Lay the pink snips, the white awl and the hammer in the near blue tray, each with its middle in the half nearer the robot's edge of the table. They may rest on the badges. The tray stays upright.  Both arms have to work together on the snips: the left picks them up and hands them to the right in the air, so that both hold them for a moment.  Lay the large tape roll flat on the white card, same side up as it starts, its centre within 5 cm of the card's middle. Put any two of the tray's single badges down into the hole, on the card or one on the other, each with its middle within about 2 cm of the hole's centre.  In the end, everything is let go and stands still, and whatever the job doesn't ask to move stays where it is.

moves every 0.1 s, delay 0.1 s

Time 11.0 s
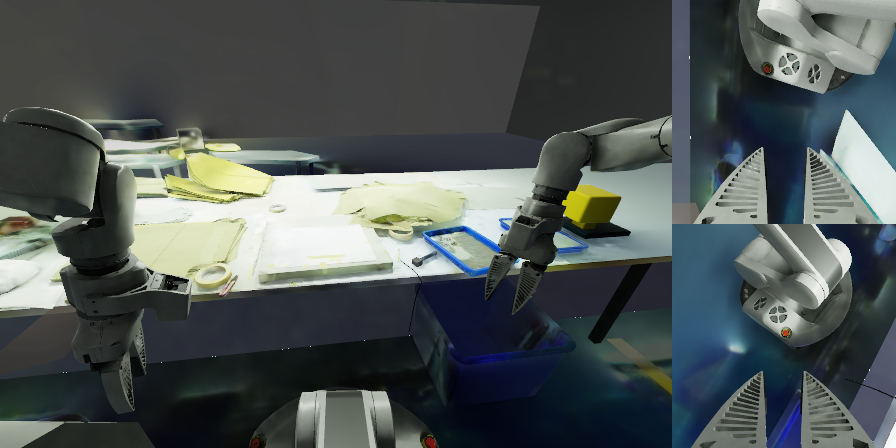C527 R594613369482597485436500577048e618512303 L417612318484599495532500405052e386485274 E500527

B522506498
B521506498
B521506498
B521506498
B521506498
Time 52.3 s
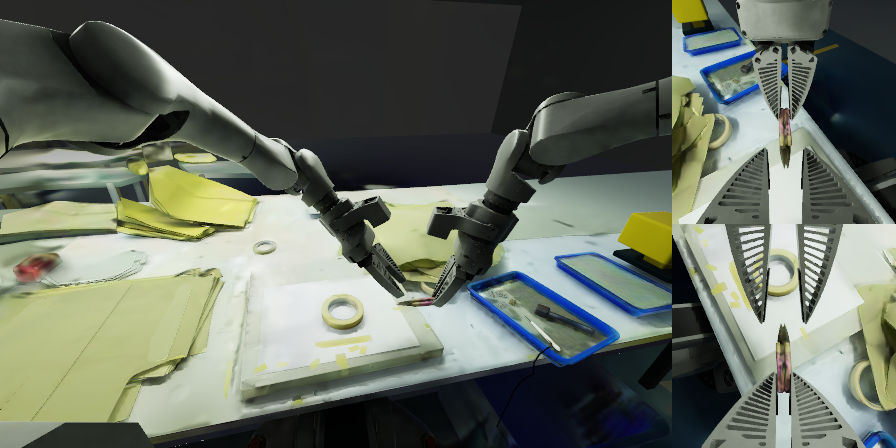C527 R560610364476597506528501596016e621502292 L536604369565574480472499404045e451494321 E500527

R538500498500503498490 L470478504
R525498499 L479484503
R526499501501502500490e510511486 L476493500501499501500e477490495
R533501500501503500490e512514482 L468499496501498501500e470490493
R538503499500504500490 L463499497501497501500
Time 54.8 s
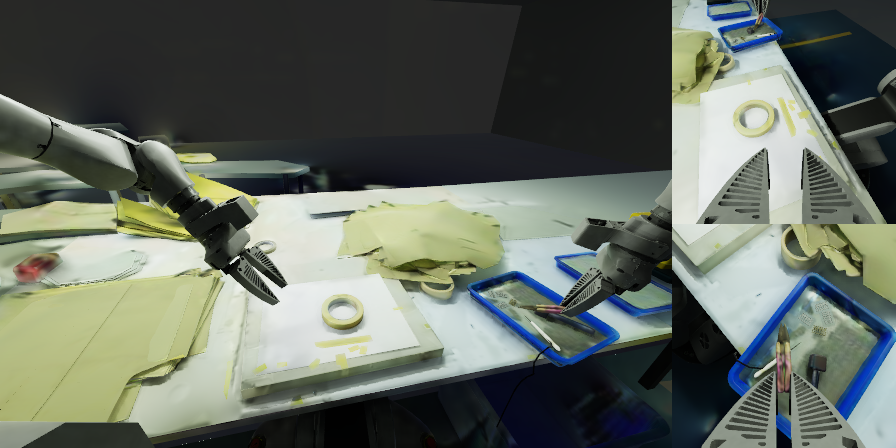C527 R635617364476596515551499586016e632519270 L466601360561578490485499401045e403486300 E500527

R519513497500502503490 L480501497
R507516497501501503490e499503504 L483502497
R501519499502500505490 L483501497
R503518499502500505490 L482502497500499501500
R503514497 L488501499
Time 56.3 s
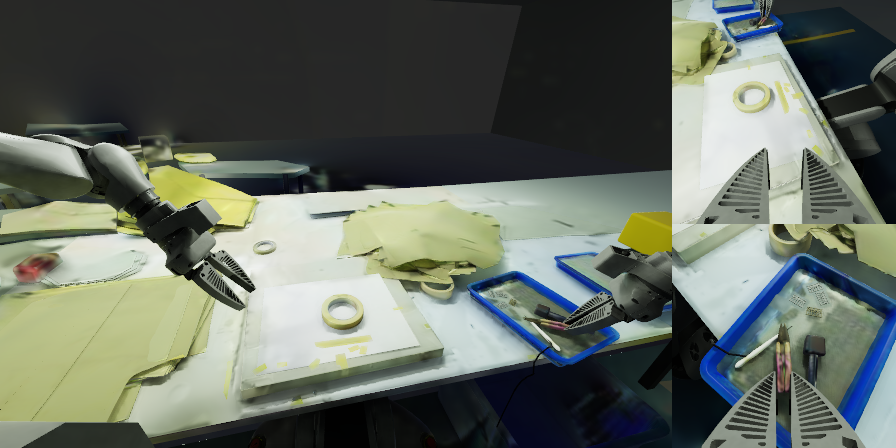C527 R639630364464591522553500585016e631526273 L453602357562578493490499401045e394491292 E500527

R500504499e500497503 L495501499
L496501499
R501498502 L497501499
R501498501 L497501499
L497502499
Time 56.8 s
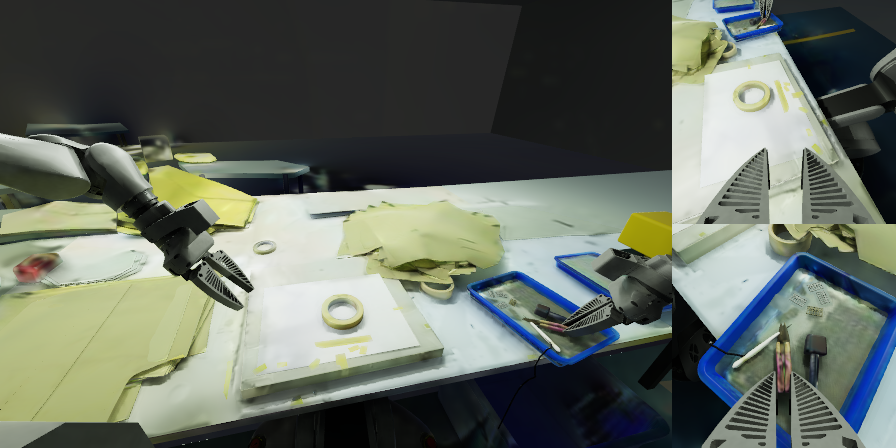C527 R639631364464590522553500585016e631526274 L452602357562578493489499401045e394491291 E500527

L498501500
hold
hold
hold
hold
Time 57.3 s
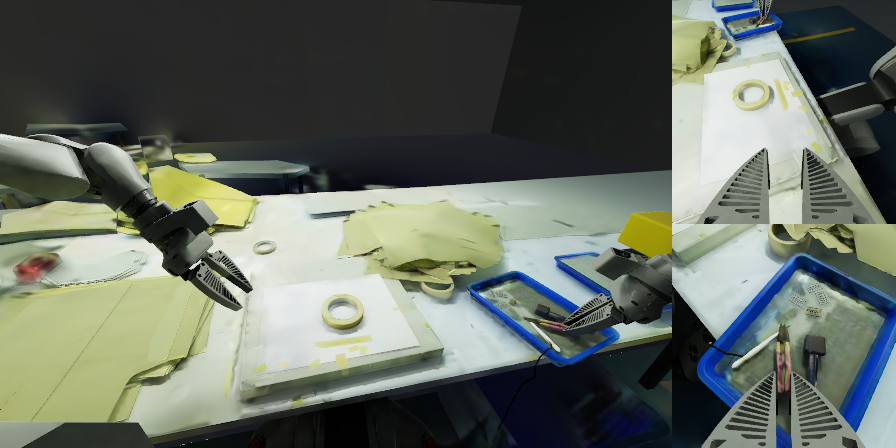C527 R639631364464590523553500585016e631526274 L451602357561579493489499401045e394491291 E500527

hold
hold
hold
R500500500500500500516
R500500500500500500516
R500500500500500500515
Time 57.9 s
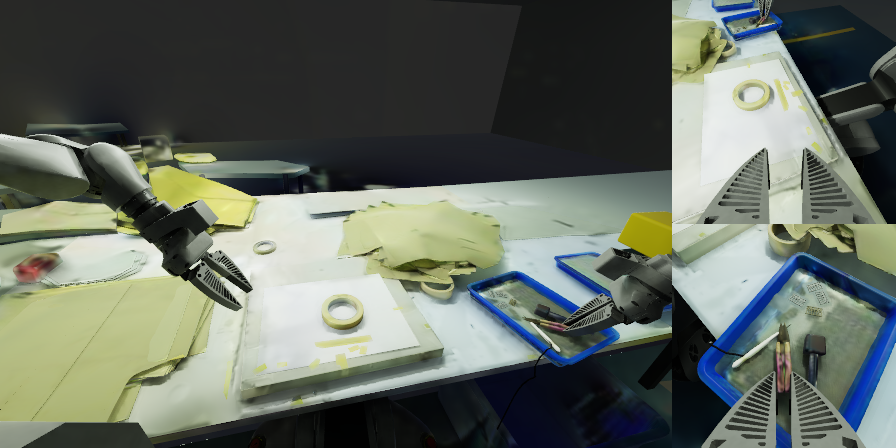C527 R639631364464590523553500585027e631526274 L451602357561579493489499401045e394491291 E500527

hold
hold
hold
hold
R500485500
R500469500
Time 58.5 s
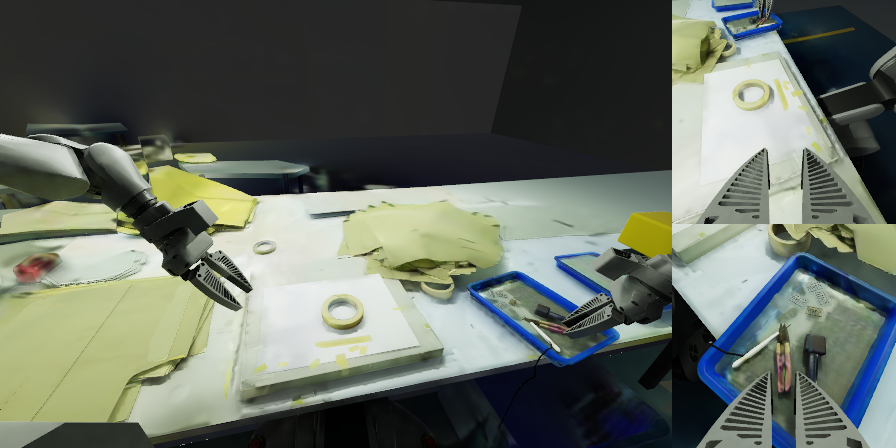C527 R639630363463590522553501585030e631524274 L451602357561579493489499401045e394491291 E500527

R495461507500494498500
R490461513499489496500
R487477515498485493500
R485490518498483492500
R484500514497482492500
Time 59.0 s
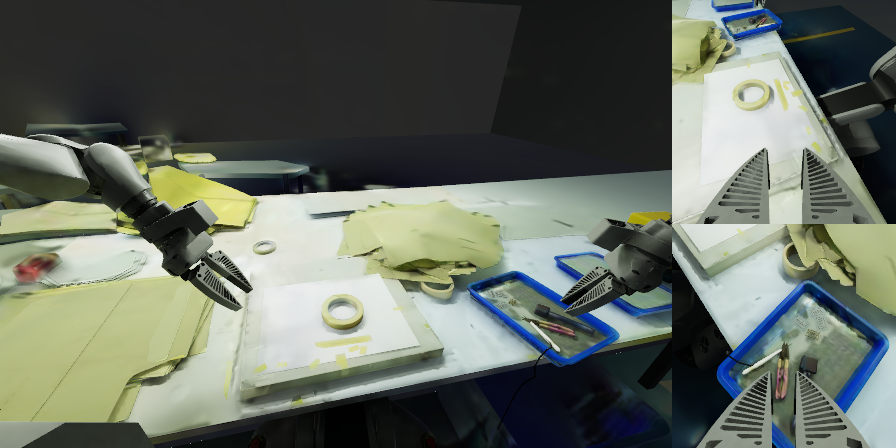C527 R634616369467593514537499593030e629519280 L451602357561579493489499401045e394491291 E500527

R485505512496482492500
R485506512497482491500
R484506512498481491500
R483504514499481492500
R484504515499482491500
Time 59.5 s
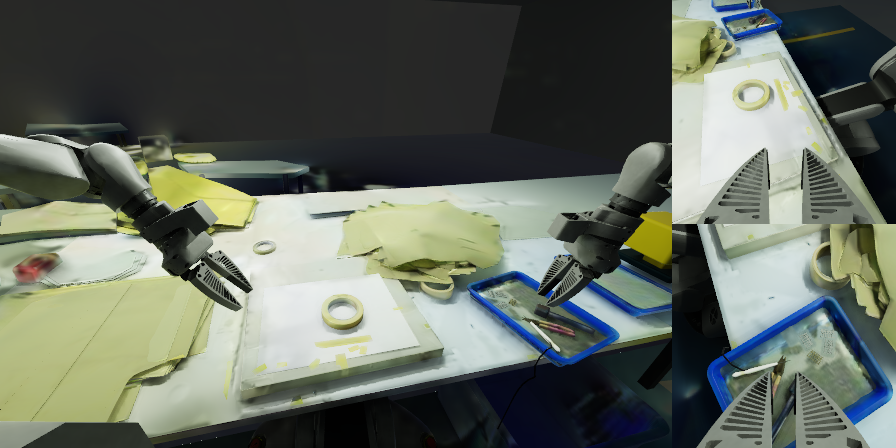C527 R626617376477597502507499600030e622517293 L451602357561579493489499401045e394491291 E500527

R484504513499482491500
R483503515500482492500
R483504516501482492500
R483504516501482492500
R483510514502482492500
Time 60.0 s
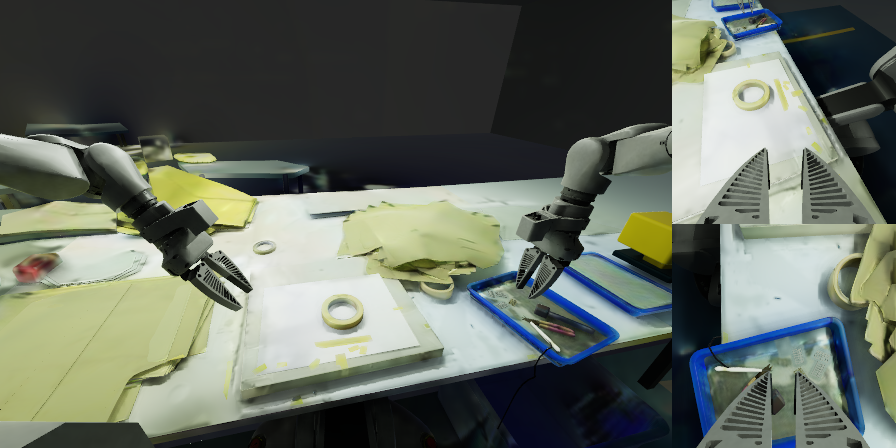C527 R619618382492600498477500597030e616515302 L451602357561579493489499401045e394491291 E500527

R485516512502484493500
R488514508501489495500
R494513504500494498500
R498515500
R500515499
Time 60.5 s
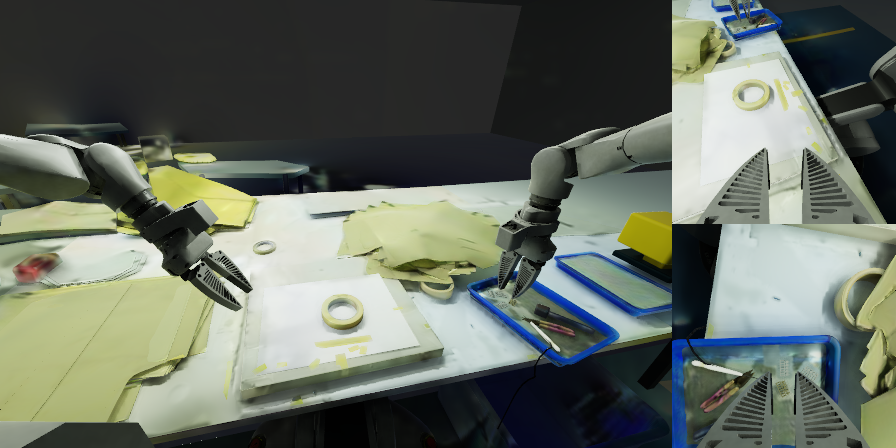C527 R614624386499600499462500592030e612515306 L451602357561579493489499401045e394491291 E500527

R499512500500499499500
R500510500
R500509500
R501510500500499499500
R501510500
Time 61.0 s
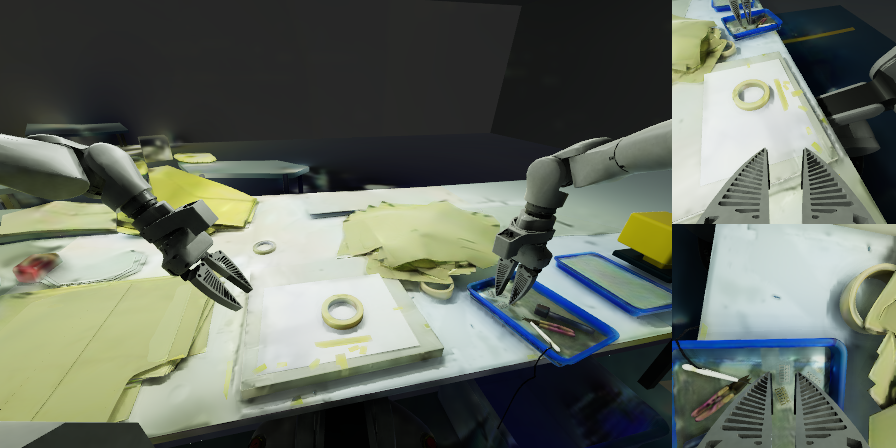C527 R614628387499600500461500592030e611518307 L451602357561579493489499401045e394491291 E500527

R501507500
R501504499
R501502500
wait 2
R501502499
hold
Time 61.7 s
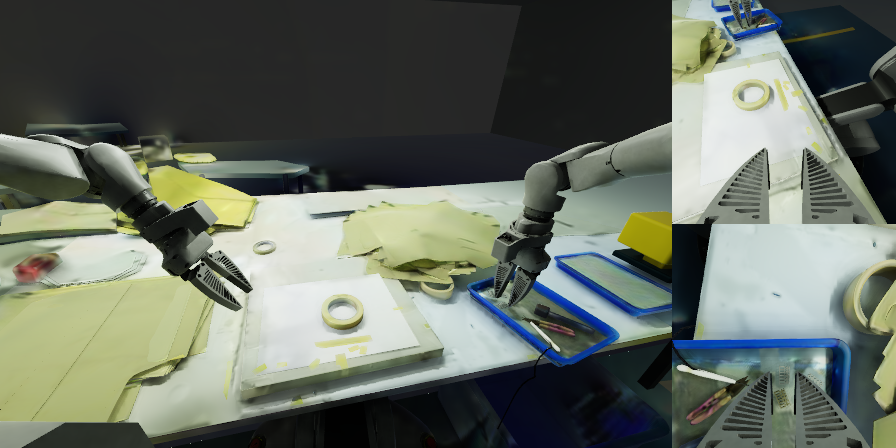C527 R614630386500600500460500592030e611519307 L451602357561579493489499401045e394491291 E500527

hold
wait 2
R500503500500500500496
R499506501
R500505500
R500504500500501500500
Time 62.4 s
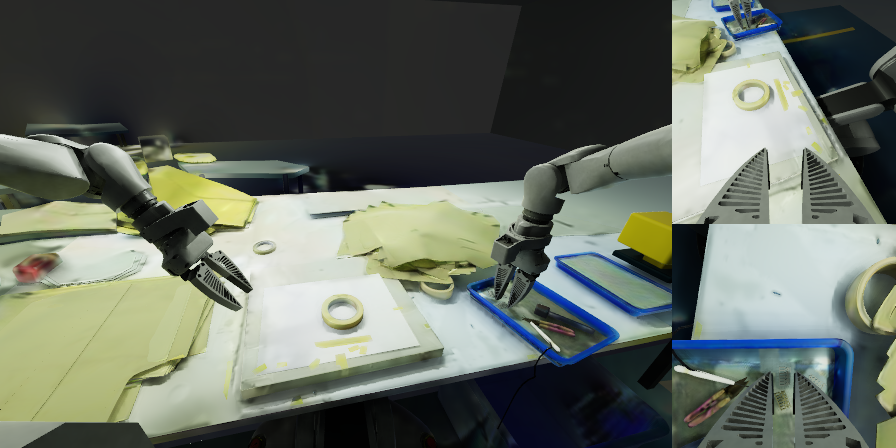C527 R614632387500600500461500592027e610519308 L451602357561579493489499401045e394491291 E500527

R500504501
R499505500
R498504501
R498502501
R499502501
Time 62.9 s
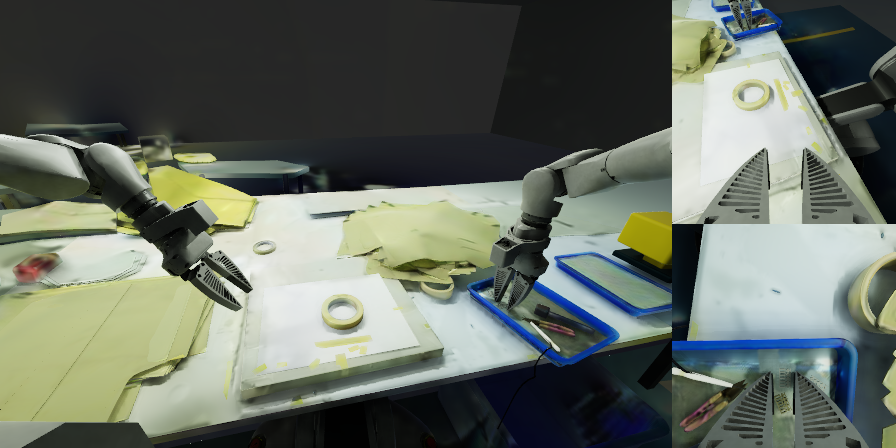C527 R614634387500600499461501592027e610521308 L451602357561579493489499401045e394491291 E500527

R499502501500501500500
R498502500
R498501500
R498500500
R497500500
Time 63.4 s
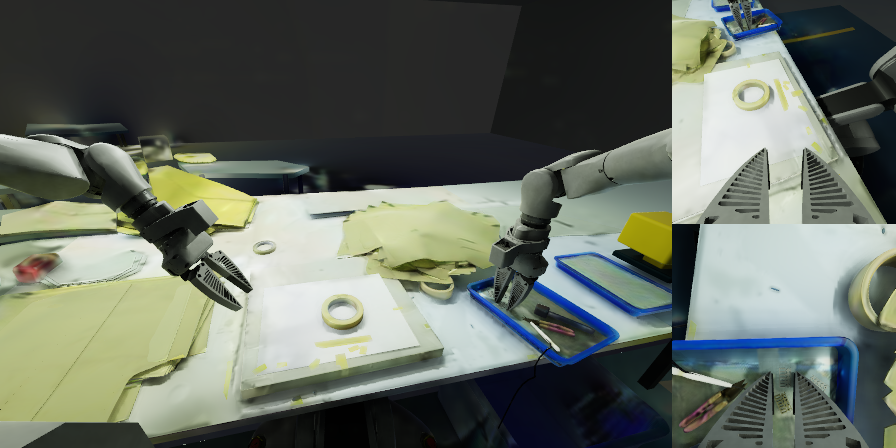C527 R614634387501600500462501592027e610521308 L451602357561579493489499401045e394491291 E500527

R498500500
R498500500
R497500500
R498500500
R498500500
R497500500
R498500500
R498500500
R497500500
R498500500
R498500500500500501495
R498500500500500501495
R498501500500500501495
R498501499500500501495
R498500499500500501495
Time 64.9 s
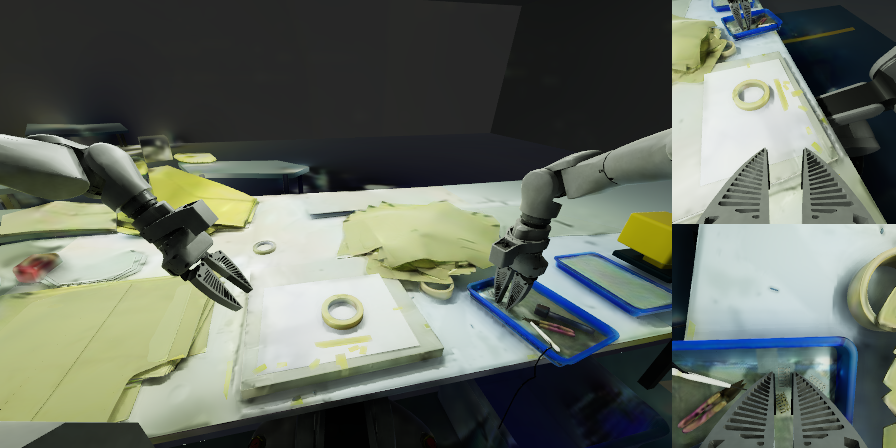C527 R614634387501600500462500593020e610521308 L451602357561579493489499401045e394491291 E500527

R498500500500500500495
R498500500500500500495
R499500500500500500495
R500500501500500500495
R500500501500500500495
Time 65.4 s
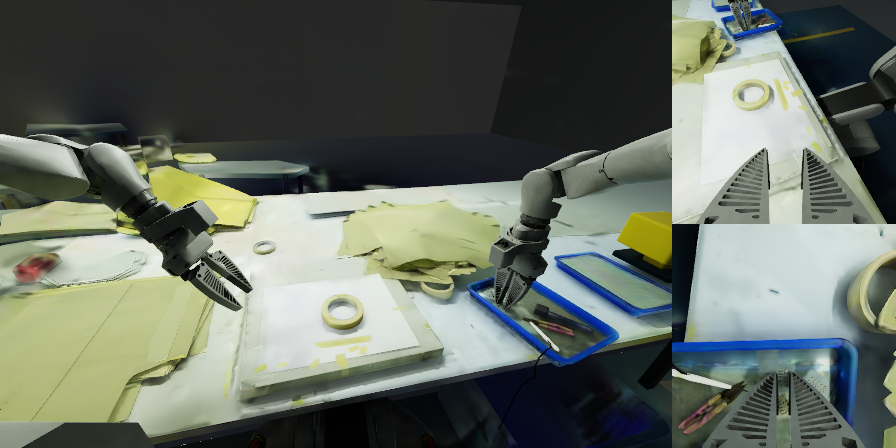C527 R614634387500600500462500593014e610521308 L451602357561579493489499401045e394491291 E500527

R500500500500500500495
R500500500500500500508
hold
hold
hold
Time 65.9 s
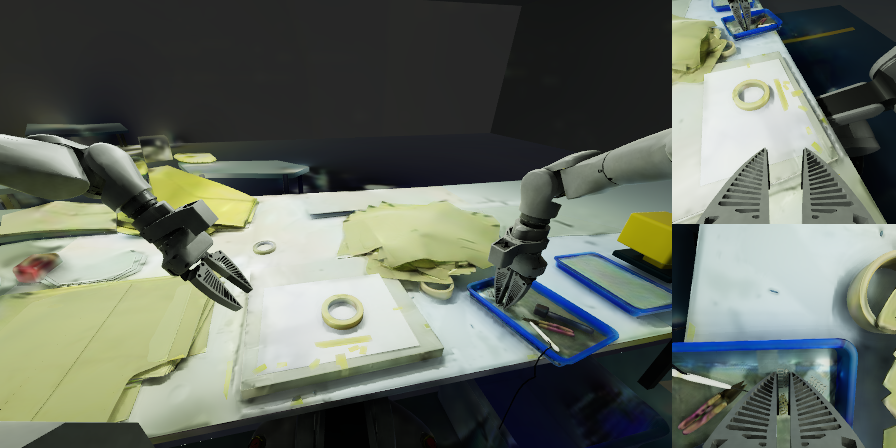C527 R614634387500600500462501593014e610519308 L451602357561579493489499401045e394491291 E500527

hold
R500483500
R500467500
R490455501
R478452501
R468467500
R465483500501499500500
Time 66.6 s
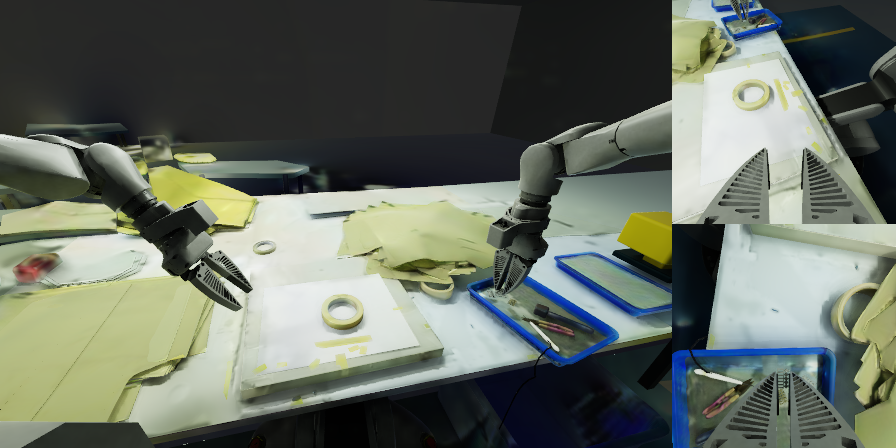C527 R606618386500600499462501592014e611510306 L451602357561579493489499401045e394491291 E500527

R464493498
R477495499
R477496499
R470497499
R463498498501499500500
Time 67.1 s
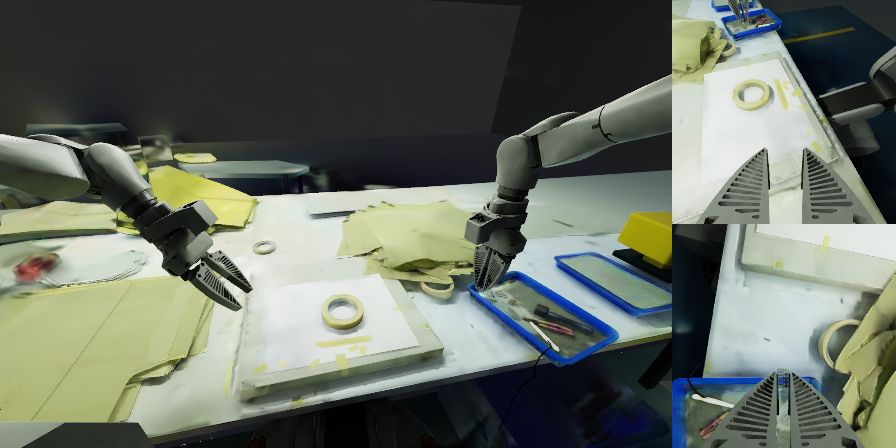C527 R591617384500600499461501592014e609503306 L451602357561579493489499401045e394491291 E500527

R475497500
R475497499
R469497499
R462497498500499500500
R476498500
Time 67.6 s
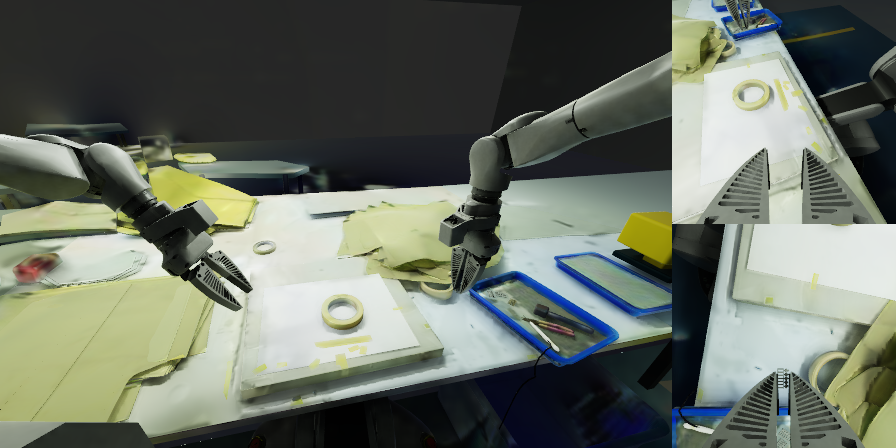C527 R575617382500600499460501592014e605499309 L451602357561579493489499401045e394491291 E500527

R476498500
R469499498
R462499497500499500500
R477499498
R477500498
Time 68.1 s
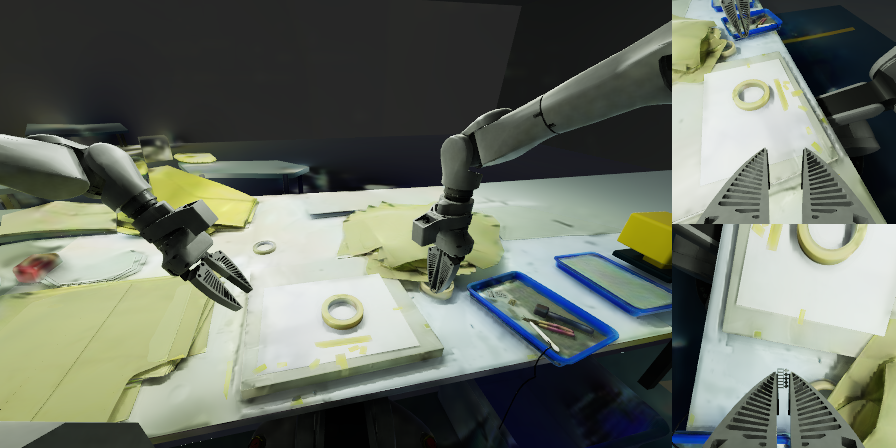C527 R562616382500600499459500591014e598497312 L451602357561579493489499401045e394491291 E500527

R469500497500499500500
R462500496
R476501497
R476501497
R469501497
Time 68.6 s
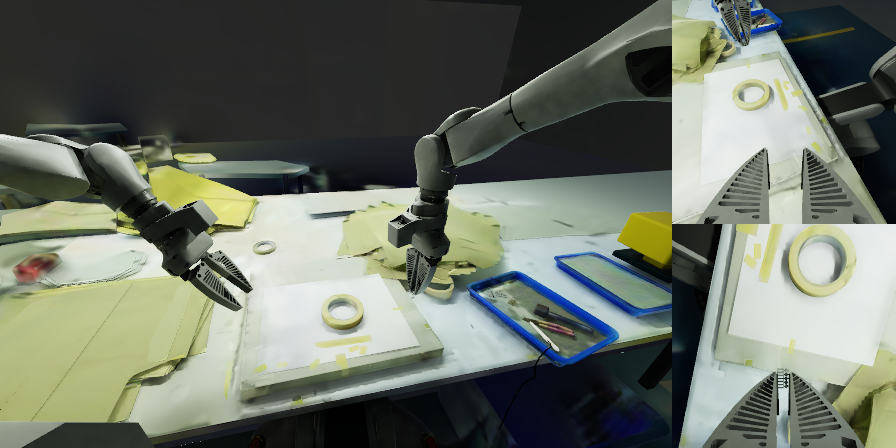C527 R548616380499600500458500591014e592496316 L451602357561579493489499401045e394491291 E500527

R463501496500499499500
R477501497
R476500498500499500500e489505506
R470500498e486506507
R466501496
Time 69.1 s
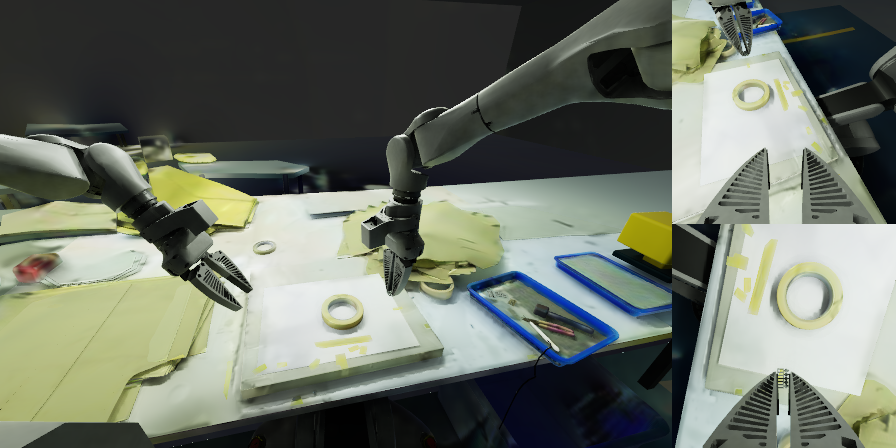C527 R532616379499600500457500590014e584497319 L451602357561579493489499401045e394491291 E500527

R478501497
R476501497500499499500
R470501497
R463500495
R477501497
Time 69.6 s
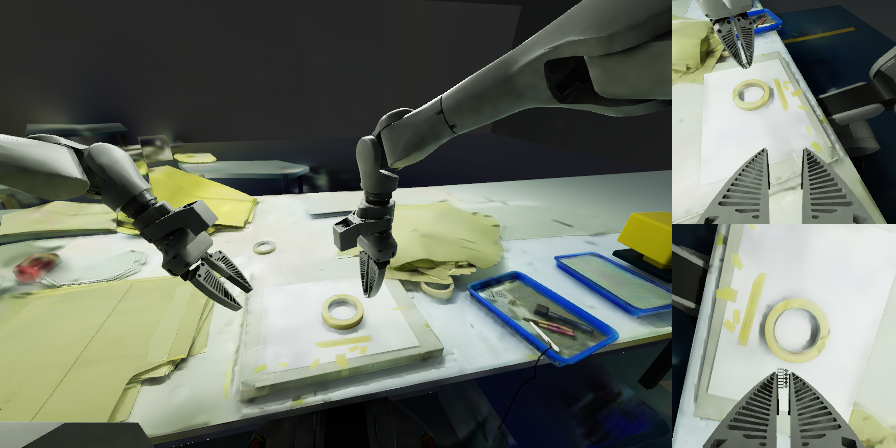C527 R517616377499600500456500590014e574499322 L451602357561579493489499401045e394491291 E500527

R477506497500499500500
R473509497
R470511496
R483507498
R492511499
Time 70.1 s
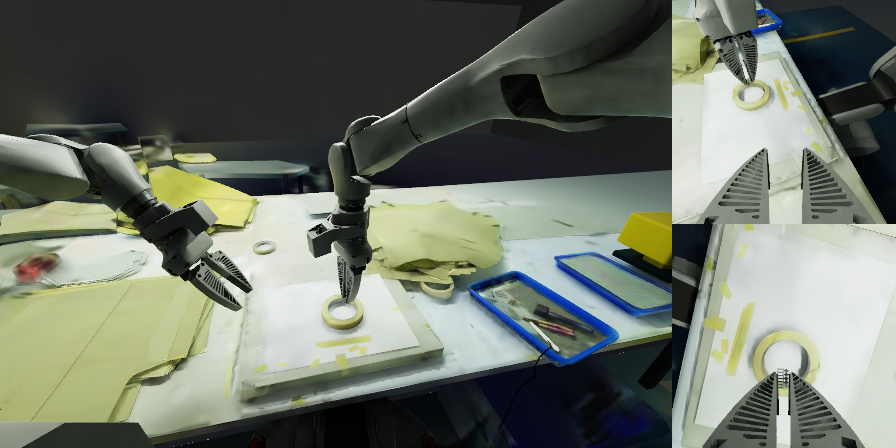C527 R505619376500600500455500589014e566503324 L451602357561579493489499401045e394491291 E500527

R496515500
R496517500
R499510500
R501508501
R502508502
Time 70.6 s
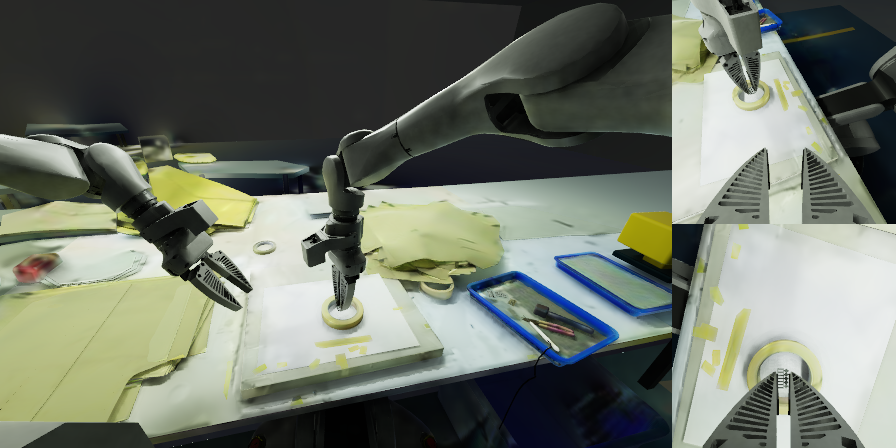C527 R503625375499600499455500589014e564507325 L451602357561579493489499401045e394491291 E500527

R502509501
R502506502
R503506502
R503506502
R503506502
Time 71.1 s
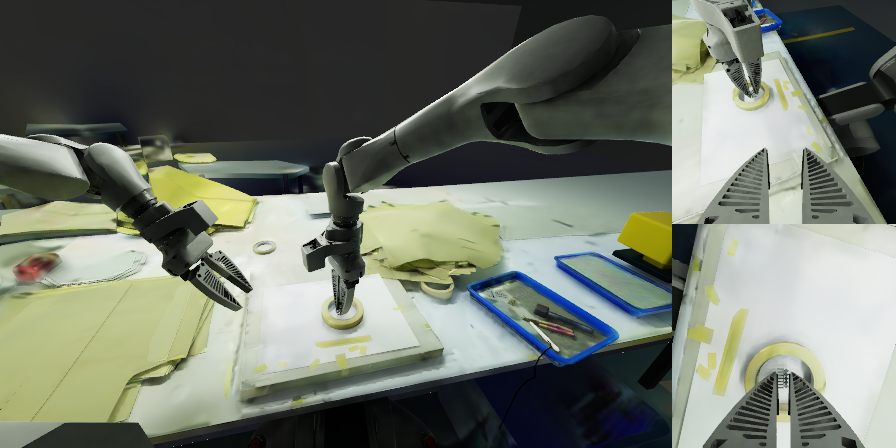C527 R503628375499600499456500590014e564509325 L451602357561579493489499401045e394491291 E500527

R503505503
R503504503
R502503503
R502501503
R503500503
